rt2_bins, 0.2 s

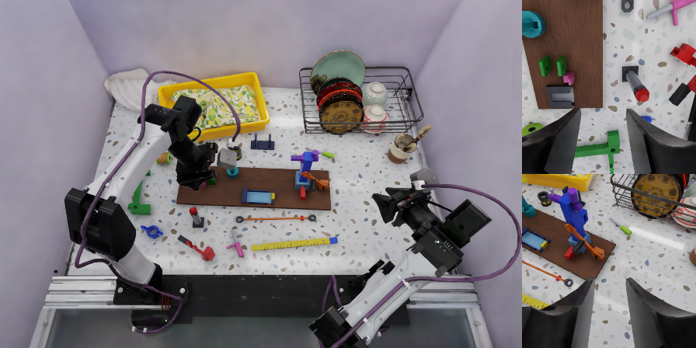R 191 -295 245, 88 41 -22, 43 -90 1, 32. L 268 173 175, -6 -37 -93, -100 2 5, 48. Camera -159 8 966, 49 -1 -87, 0 -100 1

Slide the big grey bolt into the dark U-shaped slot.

0 128 128 128 128 128 128 157 114 136 124 133 123 132 111
